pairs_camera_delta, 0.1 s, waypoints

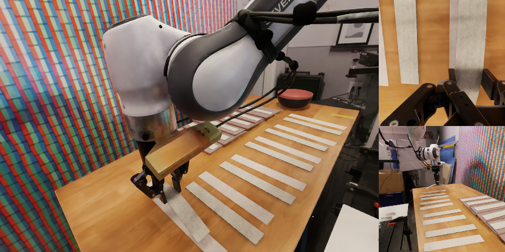R -45 153 423, 13 87 48, -73 41 -54, 34. Camera 396, -9 -90 -43

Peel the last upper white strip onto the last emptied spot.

position x=-13 y=-29 z=-52 rotation rx=-1.2 ry=+0.6 rz=-0.9 grip=-34
